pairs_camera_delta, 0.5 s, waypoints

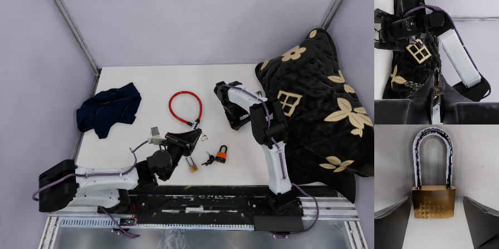R 234 -16 1090, 50 36 79, 23 82 -53, 77. L 34 27 802, 44 -78 44, -3 -50 -86, 7. Camera 965, -4 -50 -87

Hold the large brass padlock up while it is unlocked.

R: position x=-2 y=-6 z=+0 rotation rx=+1.0 ry=-0.4 rz=-0.3 grip=+1 | L: position x=+0 y=+0 z=+0 rotation rx=+0.4 ry=-0.1 rz=-0.1 grip=-7
